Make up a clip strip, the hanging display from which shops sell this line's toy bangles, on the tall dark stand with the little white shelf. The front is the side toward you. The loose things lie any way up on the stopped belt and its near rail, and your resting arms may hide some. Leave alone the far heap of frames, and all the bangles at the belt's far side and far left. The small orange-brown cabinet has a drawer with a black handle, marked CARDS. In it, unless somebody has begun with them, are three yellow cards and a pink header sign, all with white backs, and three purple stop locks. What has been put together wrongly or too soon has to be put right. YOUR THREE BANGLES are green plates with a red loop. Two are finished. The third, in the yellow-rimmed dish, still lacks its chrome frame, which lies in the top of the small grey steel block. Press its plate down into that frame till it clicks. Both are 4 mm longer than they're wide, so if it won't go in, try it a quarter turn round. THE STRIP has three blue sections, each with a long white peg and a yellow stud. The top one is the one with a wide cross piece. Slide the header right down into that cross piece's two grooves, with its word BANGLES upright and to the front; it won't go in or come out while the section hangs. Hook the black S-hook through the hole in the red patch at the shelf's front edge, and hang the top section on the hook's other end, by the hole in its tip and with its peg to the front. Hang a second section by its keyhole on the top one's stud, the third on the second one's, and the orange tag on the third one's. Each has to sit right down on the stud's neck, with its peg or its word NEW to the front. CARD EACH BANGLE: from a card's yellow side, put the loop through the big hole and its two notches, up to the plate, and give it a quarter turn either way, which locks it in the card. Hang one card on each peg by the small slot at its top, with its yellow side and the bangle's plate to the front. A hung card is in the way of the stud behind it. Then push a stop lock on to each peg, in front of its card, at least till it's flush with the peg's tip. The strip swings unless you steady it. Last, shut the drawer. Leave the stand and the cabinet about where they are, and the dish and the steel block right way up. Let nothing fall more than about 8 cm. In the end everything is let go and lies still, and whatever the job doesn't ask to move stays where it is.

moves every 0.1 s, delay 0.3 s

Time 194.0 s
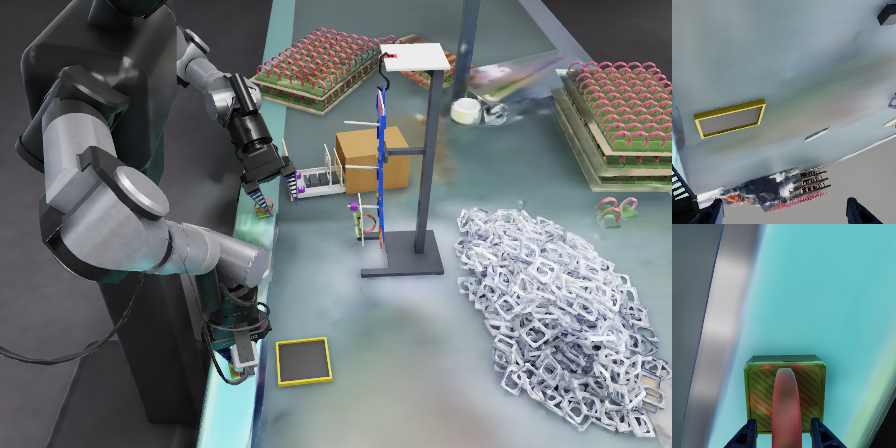C539 R451734431500600500405500468028e431613389 L469704512542561433591471531060e399656613

R499506500
R500503500500501499473
R499501499500501499473
R498500500500500500487
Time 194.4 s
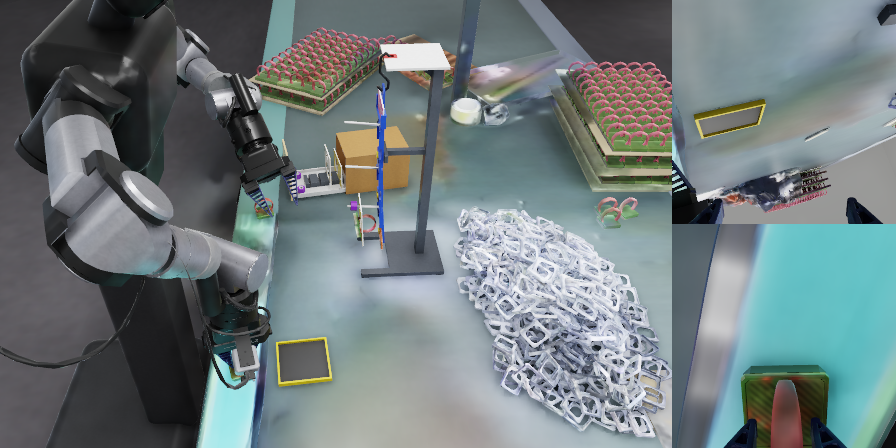C539 R451736431500600500405500469028e431614390 L469704512542561433591471531060e399656613

R499500500500500501490
R500500500500501501490
R500500500500501500490
hold
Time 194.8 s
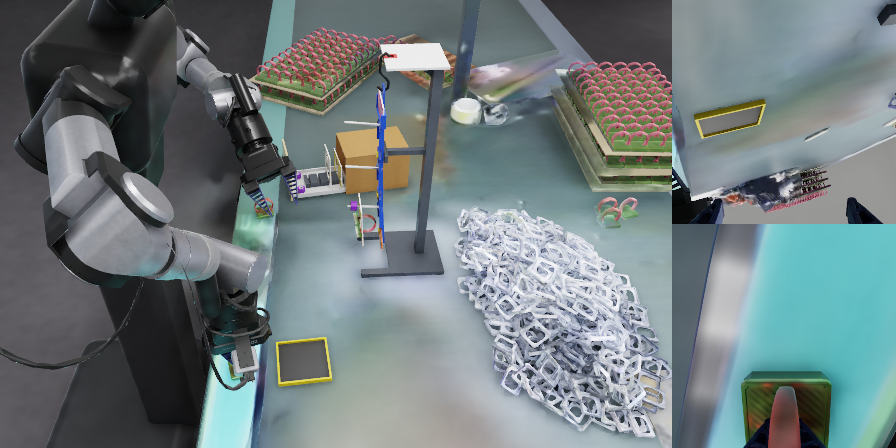C539 R451736431500600500405500469012e431615390 L469704512542561433591471531060e399656613

hold
hold
hold
R500485500 L503502512502495497500
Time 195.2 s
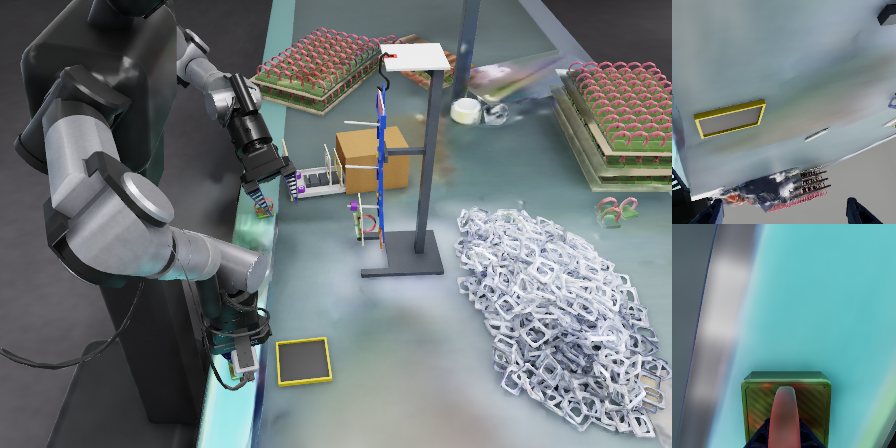C539 R451736431500600500405500470012e431613389 L469704512542561433591471531060e397656613

R500471500 L505503523504490494500
R501473515503505501490 L504503525503490495500
R498482530507511504490 L504502523503491495500
R499490524505508503490 L504501516502493496500
R501493525505508503490 L500500505500497499500
R499492533507512505490
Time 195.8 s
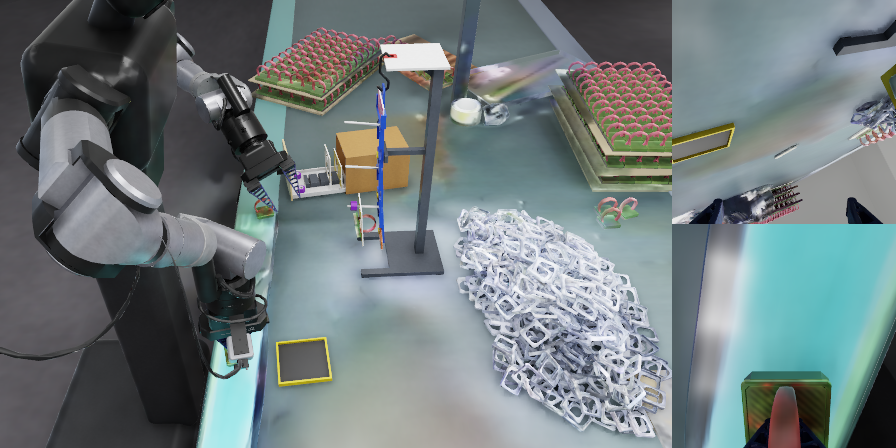C539 R449727436496600505402497478012e430609389 L472705522556561444583461540060e388657612

R502493527506509503490
R504494526505509503490
R505493533506512505490
R506494527506509503490
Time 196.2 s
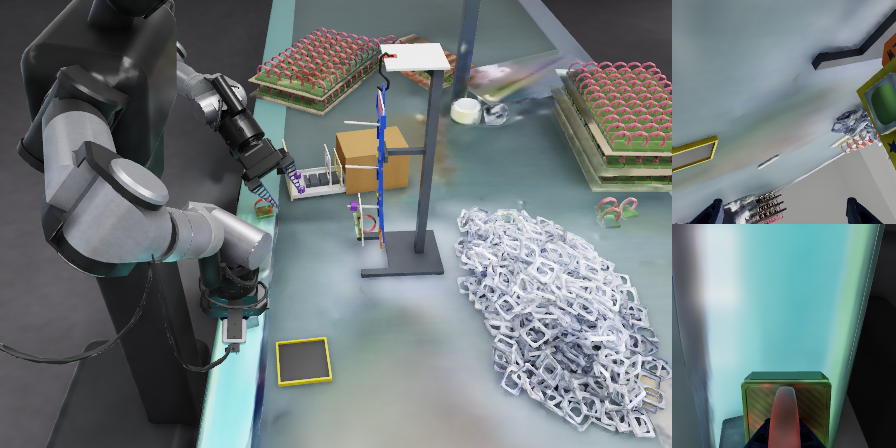C539 R448724447492599513401493491012e432610390 L472706523558560445582461542060e384657611

R507494525506509503490e503508502
R507493531506512505490
R507494527505509503490
R508494526506509503490
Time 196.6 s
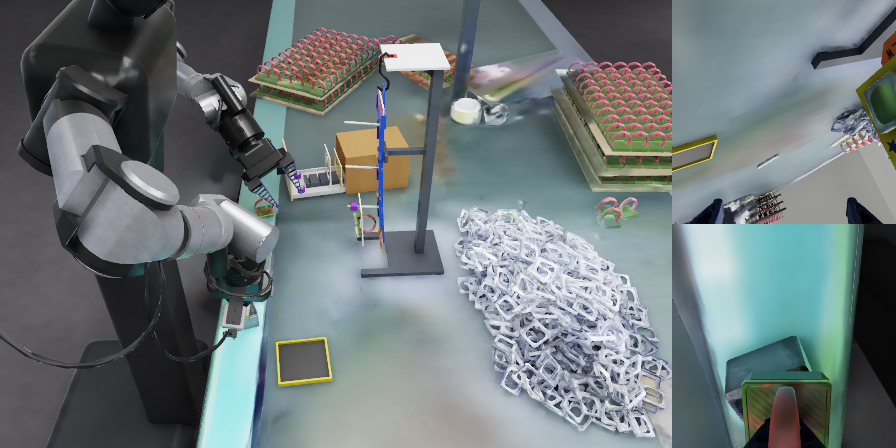C539 R450722458488597523401486506012e435613392 L472705523558560445581460542060e384657611

R509492531507512505490
R508494526505510504490
R510494526505510504490
R512492531507512504490
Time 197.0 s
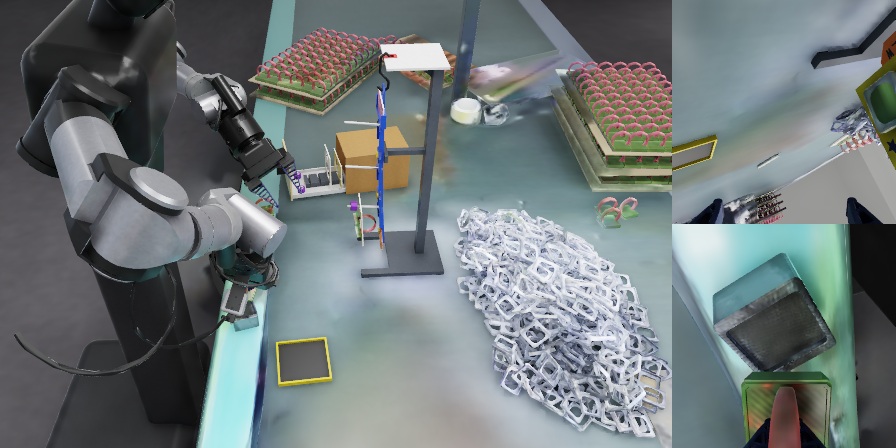C539 R452719471486593534405478521012e437616393 L472705523558560445581460542060e384657611

R511493527506509503490
R511494526505509504490
R514493531506512505490
R513493527506510503490
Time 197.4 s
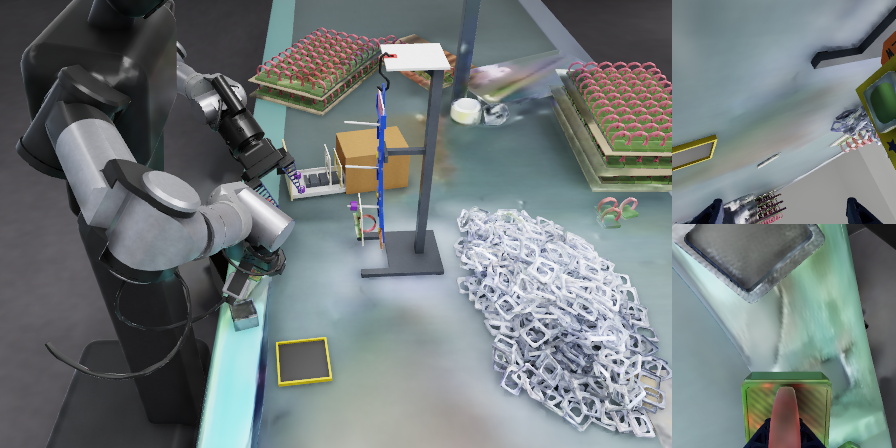C539 R456716482486589543410470532012e441620396 L472705523558560445581460542060e384657611

R513494526506509503490
R515493530506511505490
R514493527506510504490
R517493526506509503490
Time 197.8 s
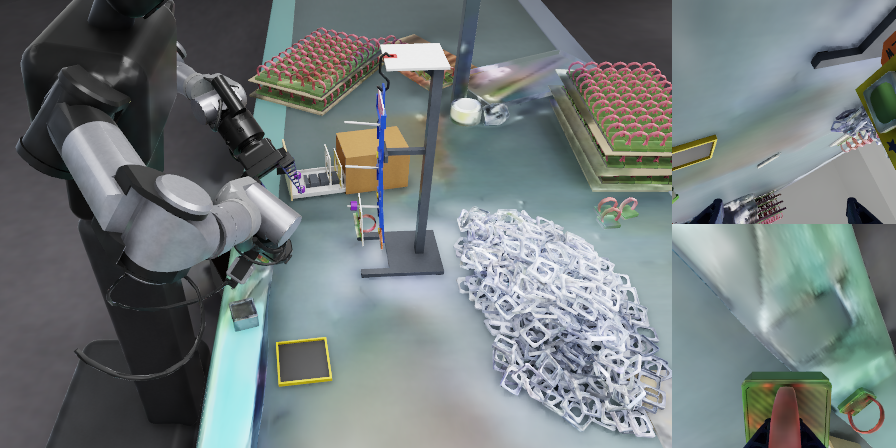C539 R460714493488584552418461543012e444623399 L472705523558560445581460542060e384657611

R519494528506511504490
R518493527505510504490
R511496515503505502490
R511496513503504501490e502508505
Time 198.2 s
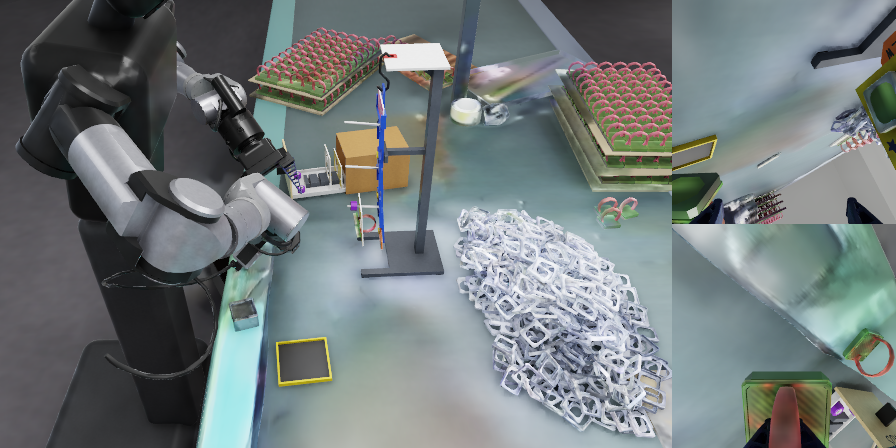C539 R467712505491579561429452552012e446627403 L472705523558560445581460542060e384657611

R512496514503505502490
R510496514503505502490
R509497510502504501490
R507497509502503501490
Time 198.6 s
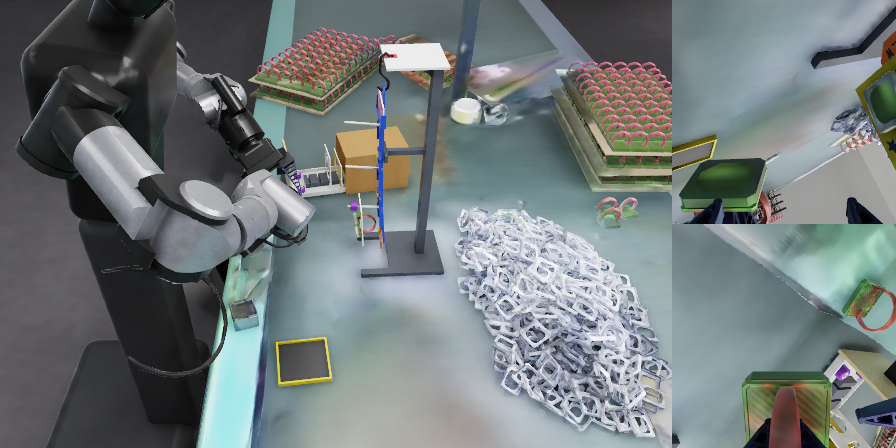C539 R471710511493575565435447555012e448630407 L472705523558560445581460542060e384657611

R507497508502503501490
R506497507
R505498506501502500490
R505498506
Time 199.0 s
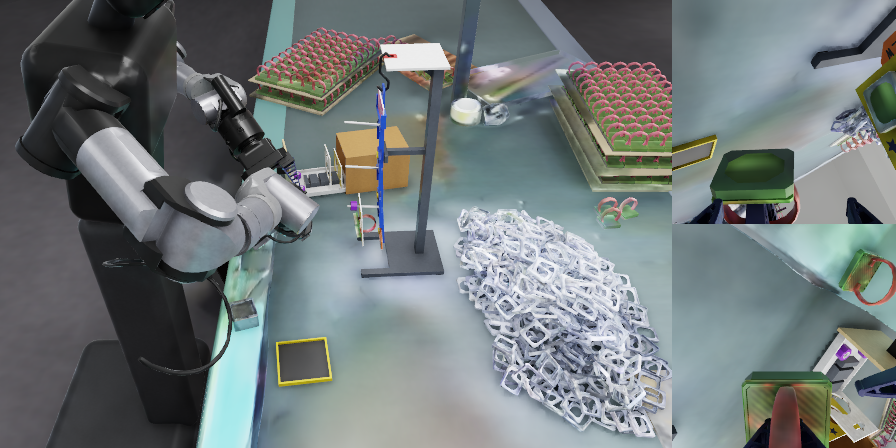C539 R474709515495574568439444556012e449632409 L472705523558560445581460542060e384657611

R504498505501502500490
R504498505
R502498503
R501499502
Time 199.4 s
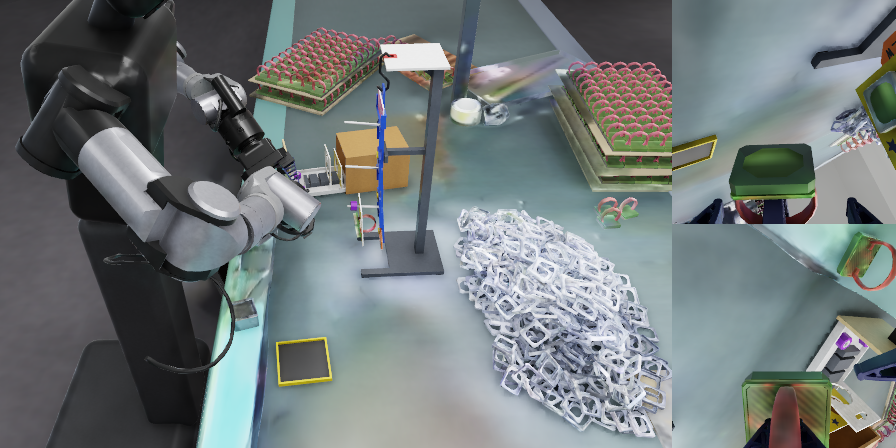C539 R476709517497573568441443558012e450632410 L472705523558560445581460542060e384657611

hold
hold
L504504496499500501500
L507507492
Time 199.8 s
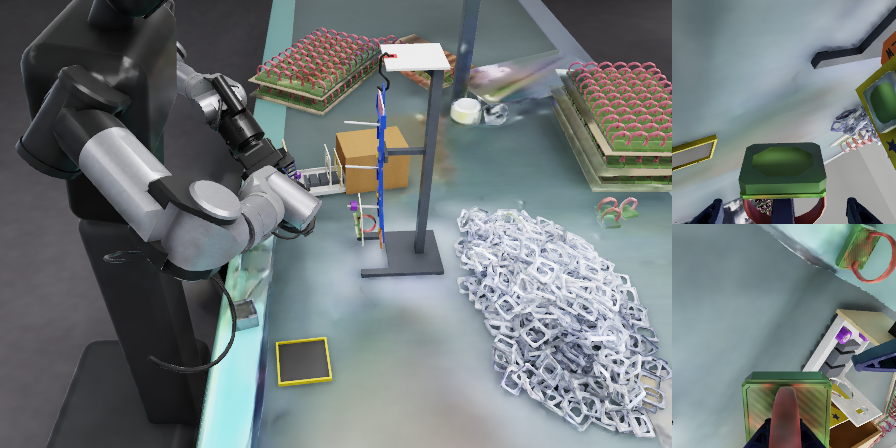C539 R476709517497573569441443558012e450633410 L472705523558560445581460542060e385658610

L507508491499499501500
L504506494
L503505496
L503505496
L503505496
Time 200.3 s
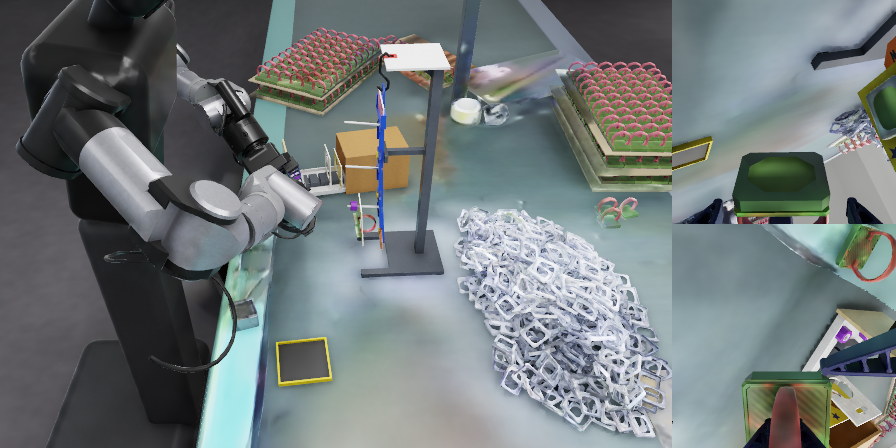C539 R476708518497573569441443558012e450633410 L475707520558560445581462544060e387661608

L503505496
L503505496
L502505496
L501504497
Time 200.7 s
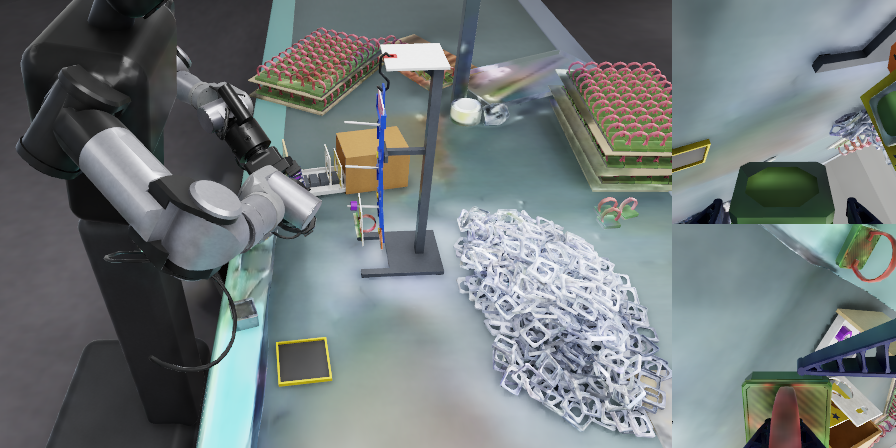C539 R476709518497573569441443558012e450633410 L476709519558560445581462544060e388662606

L501502498500500500471
L500501499499500500471
L499501499500501500482
L499501500500501500488
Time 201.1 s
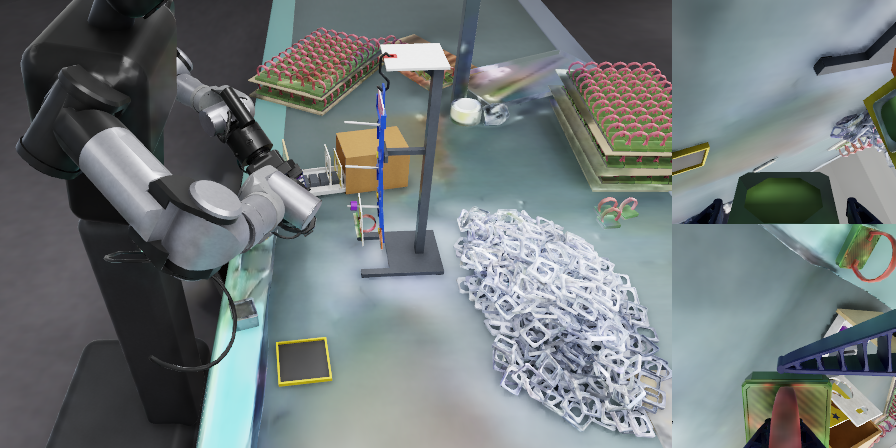C539 R476709518497573569441443558012e450633410 L477710518558560445581462544049e389663605

L499501500500500500488
L499501500500500500488
hold
hold
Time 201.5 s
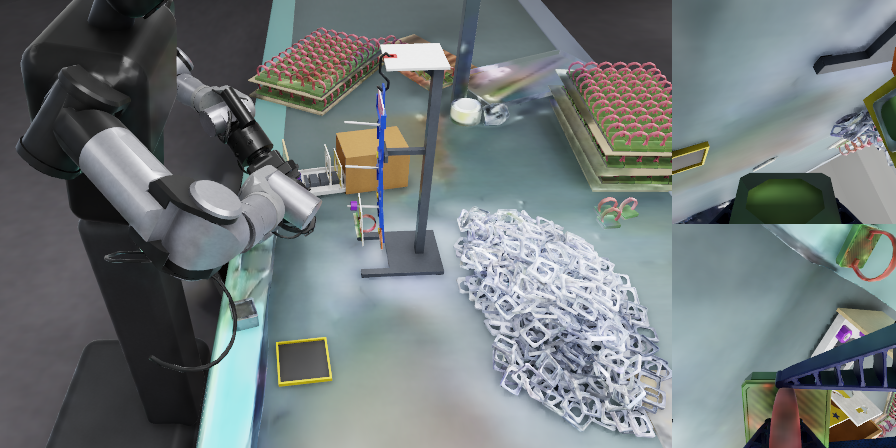C539 R476708518497573569441443558012e450633410 L477710518558560444581462544044e389663605

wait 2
R500500500500500501514
hold
R501500500500500500496
R500500500500500500488
R500500500500500500494
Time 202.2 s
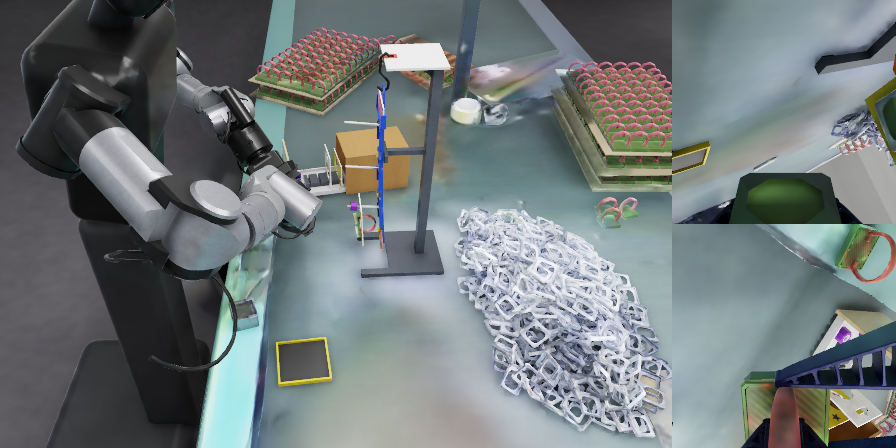C539 R476708518496573569442442558023e450633410 L477710518558560444581462544044e389663605

hold
hold
hold
R500500500500500500510
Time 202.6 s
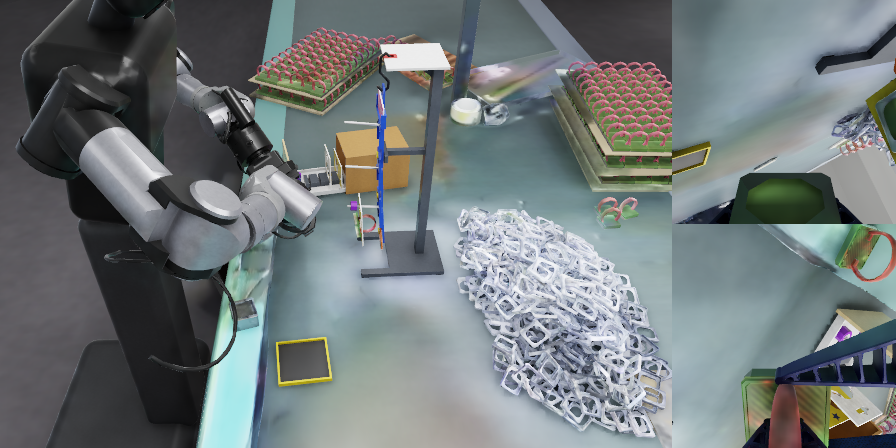C539 R476708518496573569442443558013e450633410 L477710518558560444581462544044e389663605

R500500500500500500510
R500500500500500500506
hold
hold
hold
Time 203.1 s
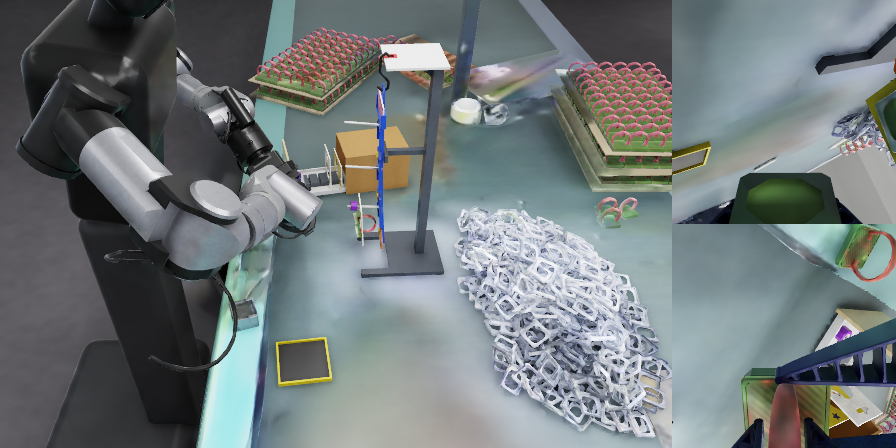C539 R476708518496573569442443558022e450632410 L477710518558560444581462544044e389663605

R500492492
R500486487
R502487486
R501489490
R501491491
R501492492
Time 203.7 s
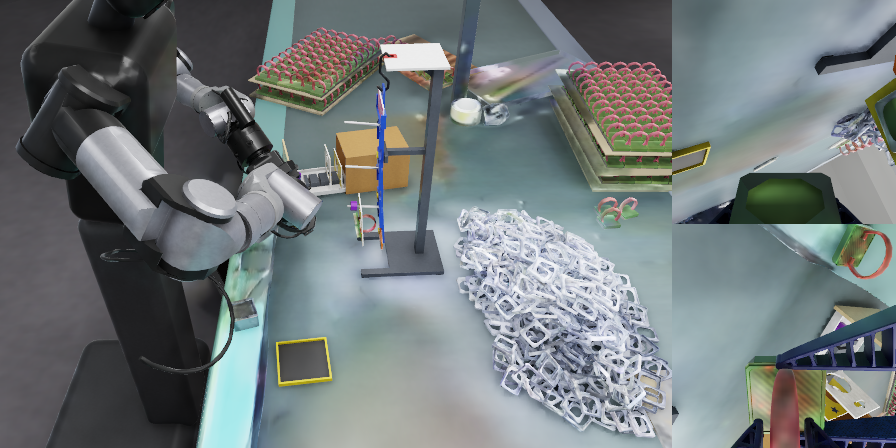C539 R476705514496572569442442557022e449630407 L477710518558560444581462544044e389663605

R501493493
R501495495
R500496495
R500496495
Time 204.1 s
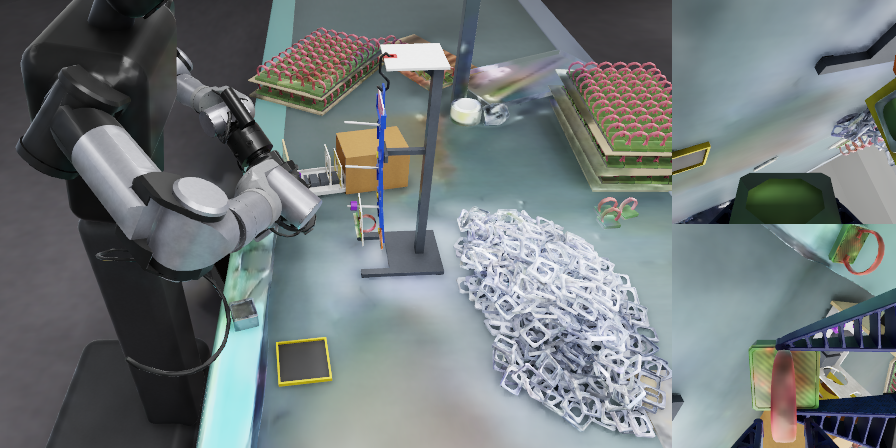C539 R477701511496572569442442558022e448627405 L477710518558560444581462544044e389663605

R500497496
R500498498501500500509
R500500499501500500509
R501501498500500500514 L500500500512512489490
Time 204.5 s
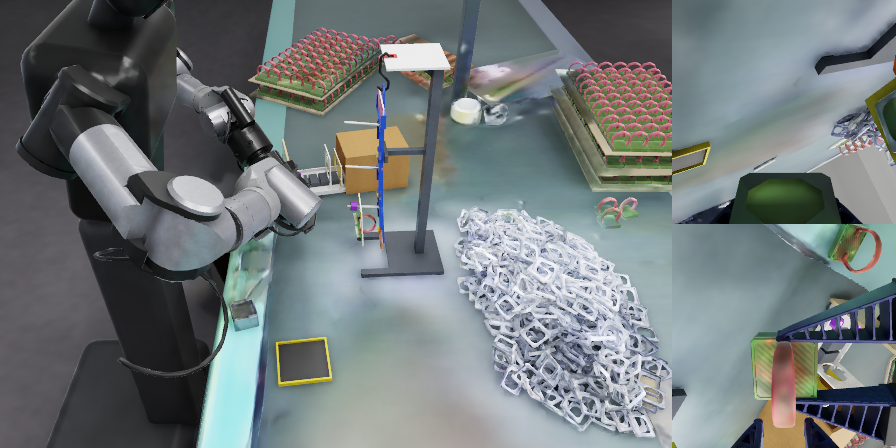C539 R477700510496572569442442557022e447626403 L477710518558560444581462544044e389663606

R501500499500500500510 L501500500523524478490
R501500499501500501514 L500498497525528475490
R501500499501500501510 L499499497526528475490
R501501499501500500515 L499500498526528475490
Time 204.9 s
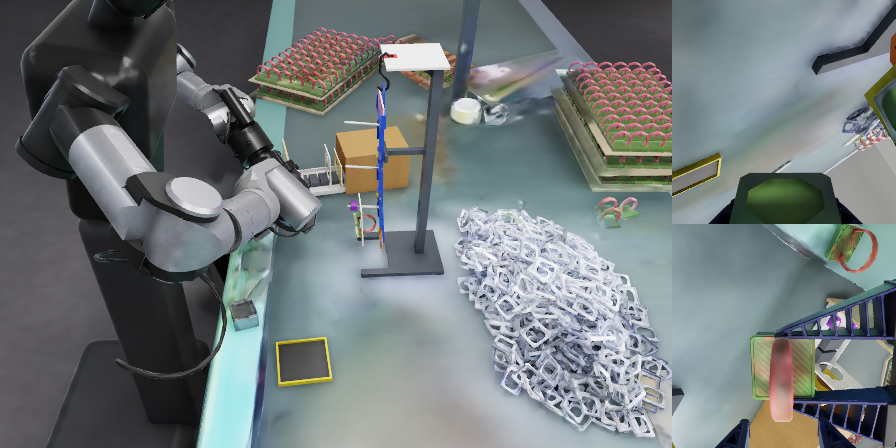C539 R476700509496572570442442557039e446626403 L477710518558560445579443521044e393660609

R500500500501500500510 L499499498526528475490e520488507
R500499500501500501505 L499499498526527474490e518490505
L499499498525527475490
L498500498526528476490
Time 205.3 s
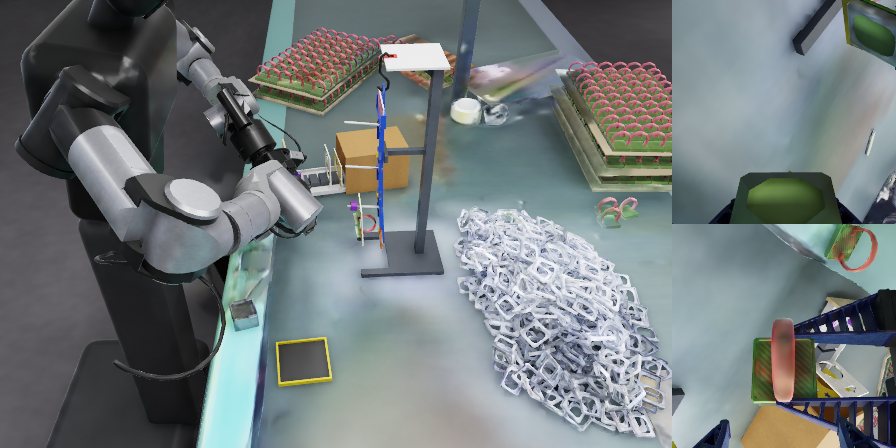C539 R477700509496571570442441556057e446627403 L478710518558560445548420464044e405653614

L499500498526527475490
L498500497526527475490e516492500
L497500498526528475490
L499499499526528475490
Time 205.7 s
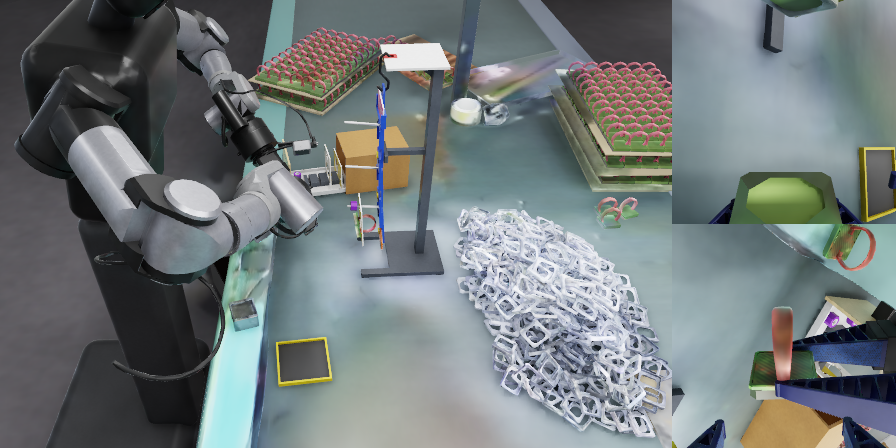C539 R477699509495571571442440556057e446627403 L478710518558560445495435424044e414648616

L499501499526527475490
L498500498526527475490
L497501499526527475490
L498500499526527475490
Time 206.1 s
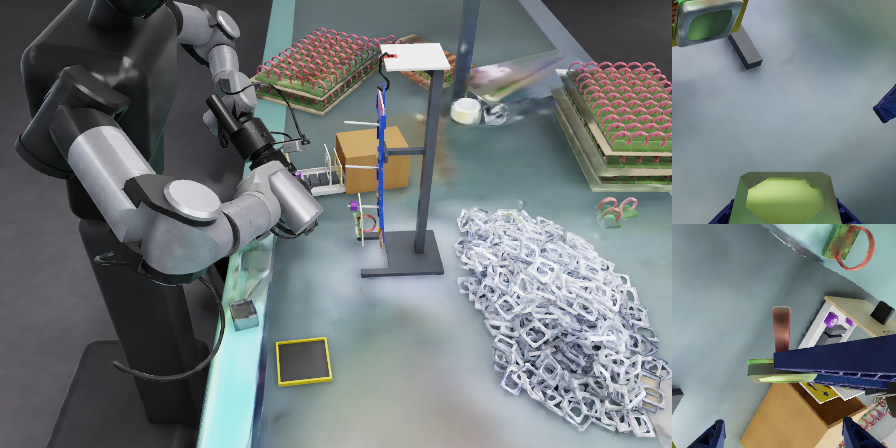C539 R477699509495571571442440556057e446627403 L478710518558559445444481420044e421644616

L498501499526527475490
L499500499514516486490e504498498
L498501500503503498490e498502500
hold
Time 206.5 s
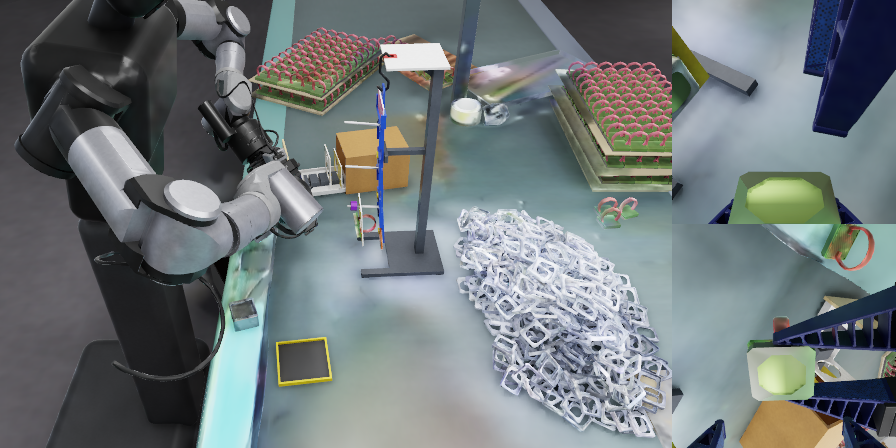C539 R477699509495571571442440556057e446627403 L478710517559559445419535452044e427641615

hold
hold
hold
R500508508
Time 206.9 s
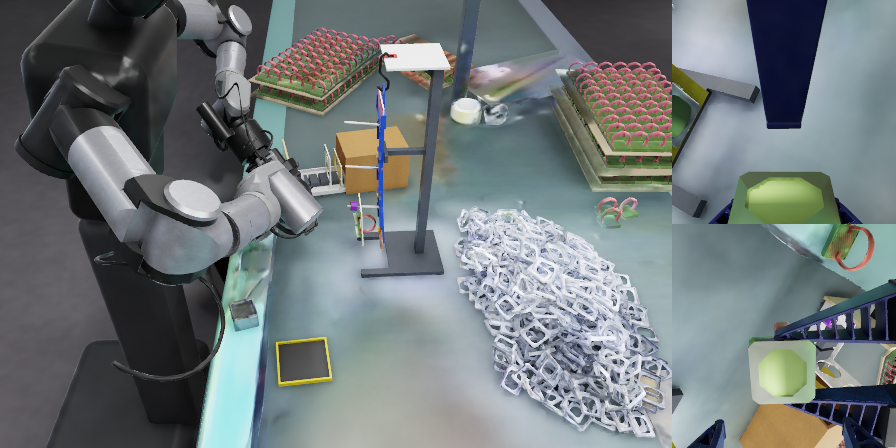C539 R477699509495571571442440556057e446628403 L477710518558559445419539456044e428640615

R500513514501500499500
R498514513
R499509506
R499507505
R501507506
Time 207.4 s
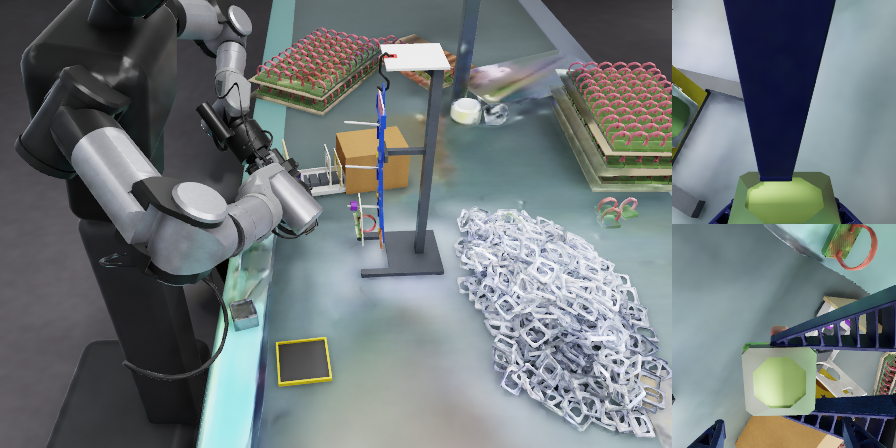C539 R477703513496570571441440555057e447630405 L477710518558560445419538456044e428640615

R500507506501500500500
R500506505
R499505504
R500505504
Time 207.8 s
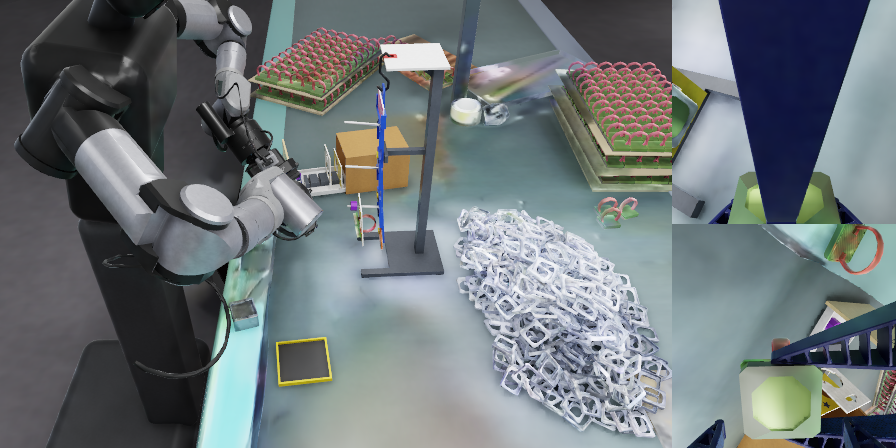C539 R477706516496569572441440554057e448633408 L477710517558560445419538456044e428641615

R500505504
R500505504
R500503502500500500471
R500501500500500500471
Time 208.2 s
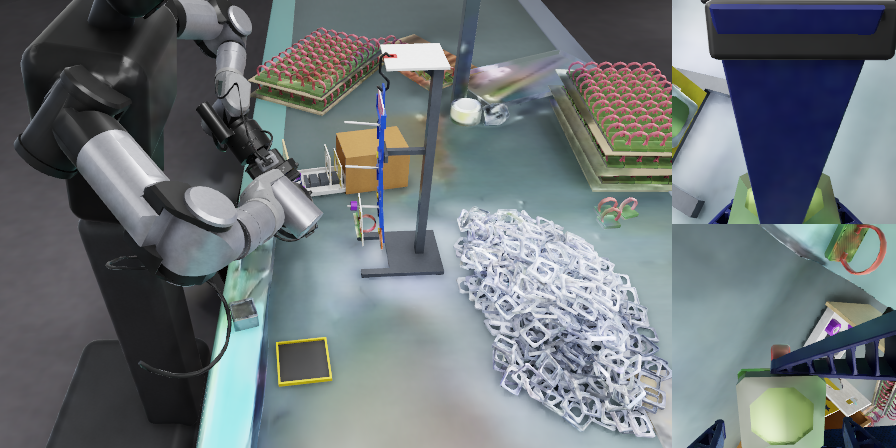C539 R476708518496569572442440554057e449634409 L477710517558560445419538456044e428641615

R500500500500500500483
R500500500500500500489
R500500500500500500489
R500500500500500500489
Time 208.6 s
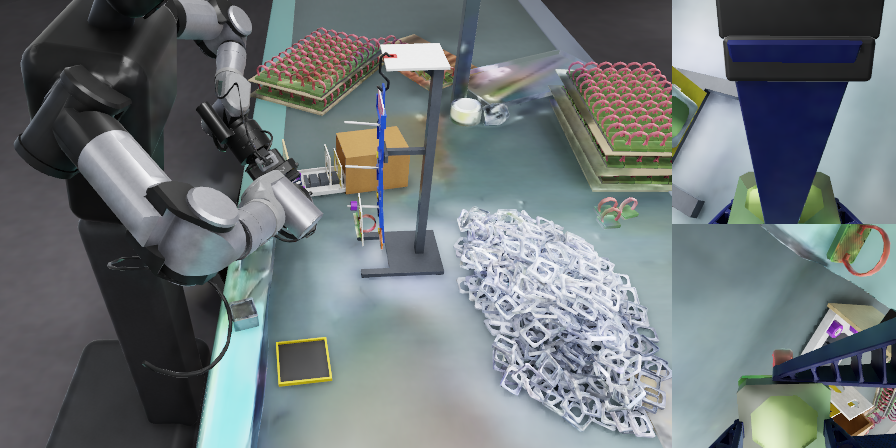C539 R476708518496569572442440554040e449635410 L477710517558560445419538456044e428641615

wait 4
L501500500500500500514
hold
L500500500500500500496
L500500500500500500488
L500500500500500500492
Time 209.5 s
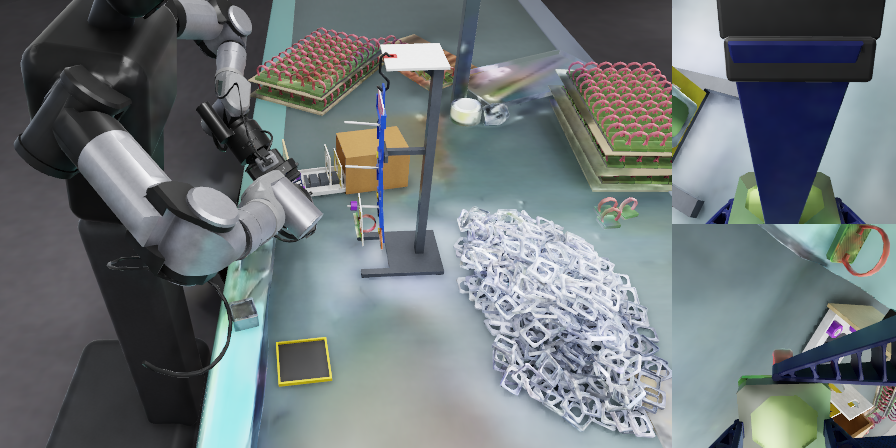C539 R476708518496569572442440554040e449635410 L477710517558560445419538456055e428641615

hold
hold
hold
L500500500500500500511
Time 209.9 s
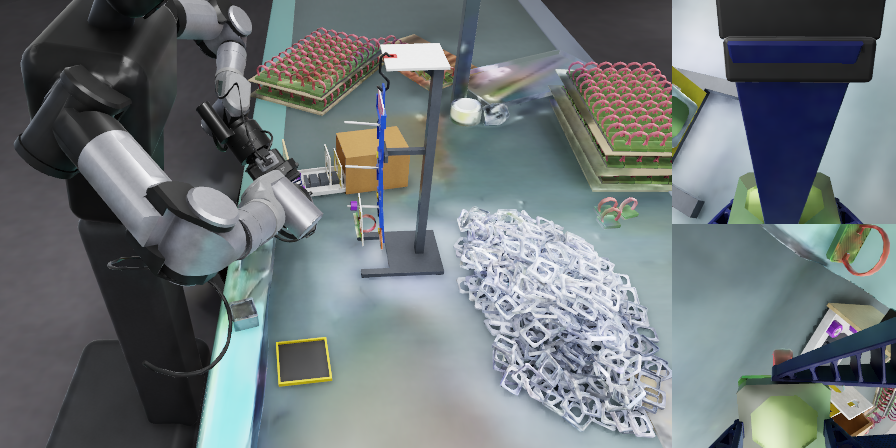C539 R476708518496569572442440554040e449635410 L477710517558560445419538456045e428640615

L500500500500500500511
L500500500500500500507
hold
hold
hold
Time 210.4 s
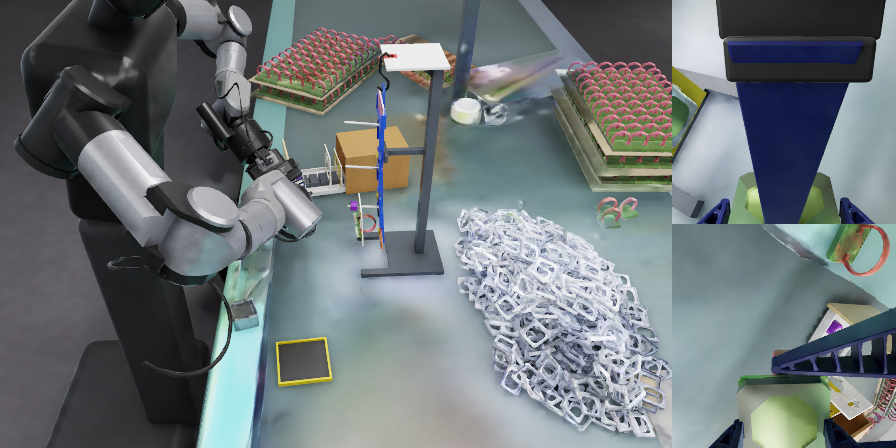C539 R476708518496569572442440554040e449635410 L477710517558560445419538456054e427640615

L492491508
L484483516
L487485526499495501500
L493490530498490502500
L501498533497486503500
L507503533496483504500
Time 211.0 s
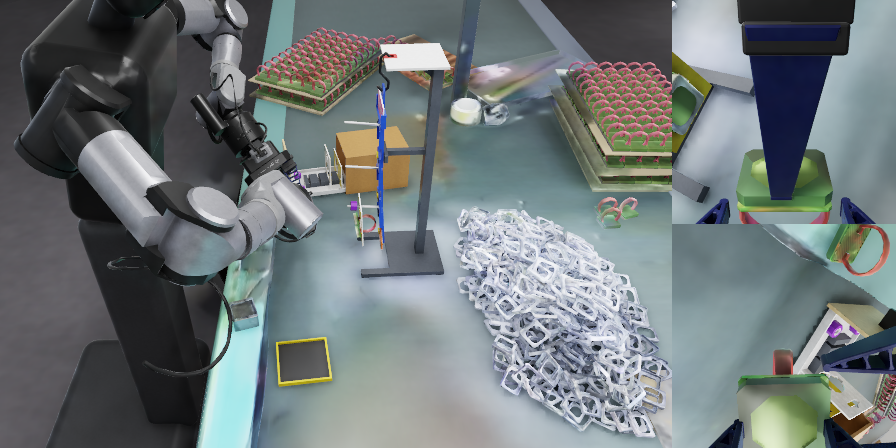C539 R476708518496569572442440554040e449635410 L473705523559559446420537453055e423636619

L509506535497482504532
L510506535497482504532
L510506535497482504520
L510506535497483504500e485499504
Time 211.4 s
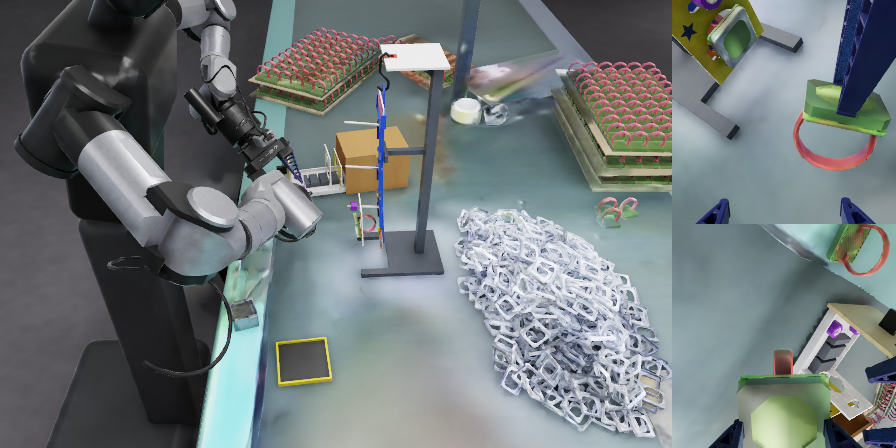C539 R476708518496569572442440554040e449635410 L474705537567560457432529433067e416633623

L510506535496483504500e486499504
L510505535496481504500
L510506535497482504500
L510505534497482504500
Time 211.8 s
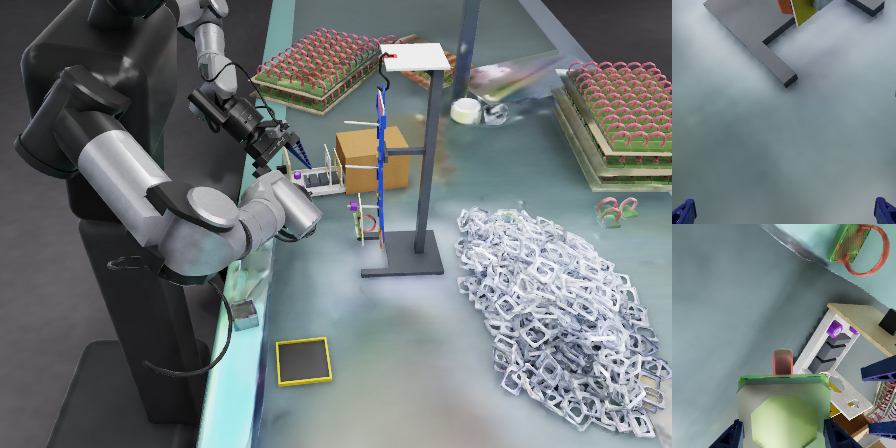C539 R476708518496569572442440554040e449635410 L478708551573563472450520416087e411632625

L510505536497482504500
L510505534496483503500
L510505535497482503500
L510505535497482504500
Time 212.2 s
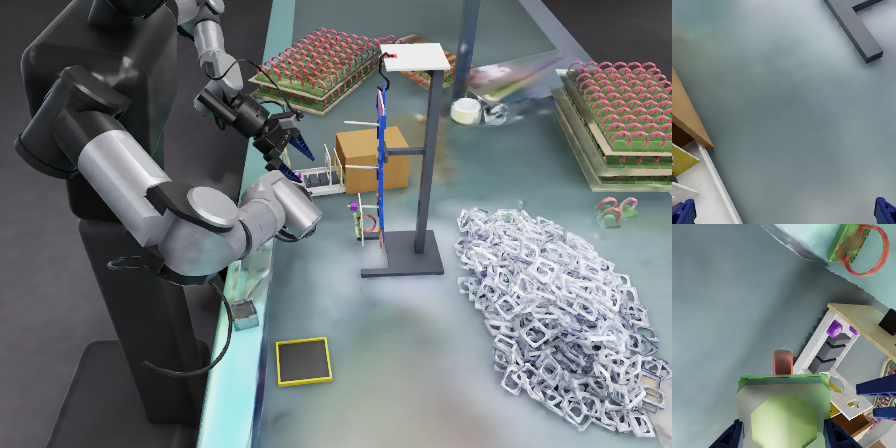C539 R476708518496569572442440554040e449635410 L482711565574566488473512404087e410630626

L510504532497484504500
L510502528498487502500e498500500
L508501522499489502500e497502500
L503502512499493501500
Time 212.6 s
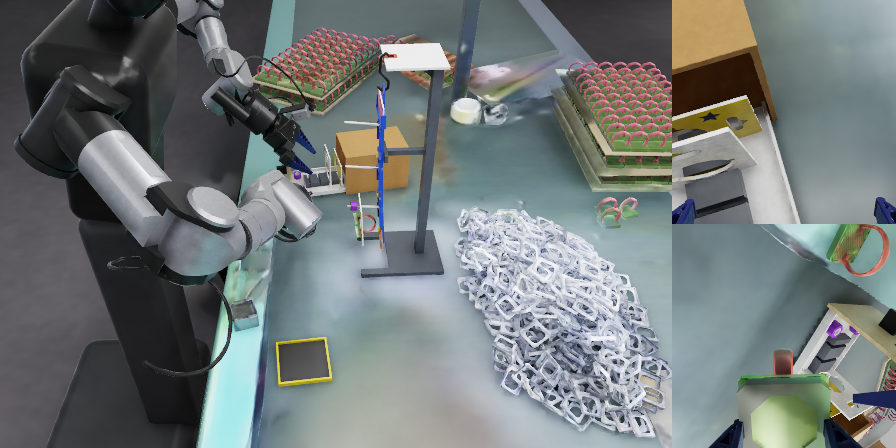C539 R476708518496569572442440554040e449635410 L485713578570571502498505400087e410629626

L504500509499495500500
L503502511499495502500
L504501512499495501500
L504500510499495500500
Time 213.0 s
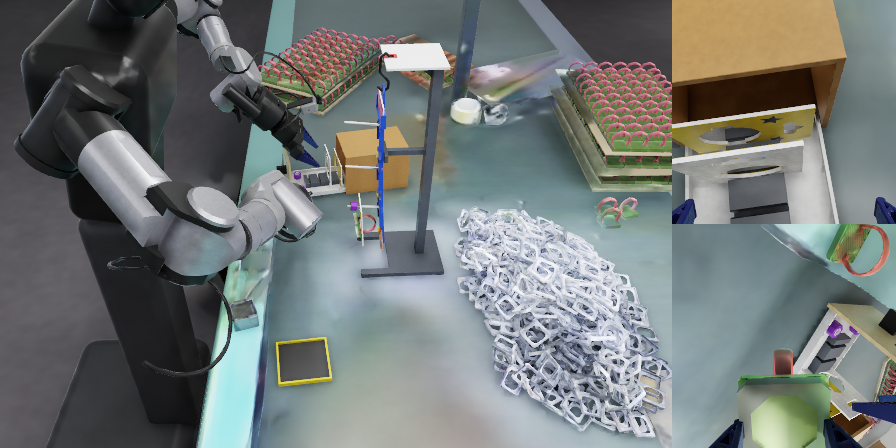C539 R476708518496569572442440554040e449635410 L486714584568572509510503401087e409629626

L502500508500496501500
L503500507500497501500
L504500507500497500500
L503500507500497500500
